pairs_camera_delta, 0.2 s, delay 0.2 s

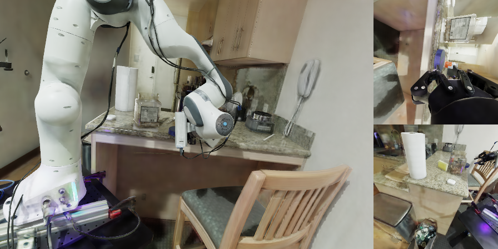R -5 22 908, -36 7 93, 0 -100 7, 45. Camera 336, 15 -95 -28

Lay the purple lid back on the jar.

position x=+2 y=+29 z=+15 rotation rx=+0.2 ry=-0.2 rz=+0.6 grip=-1
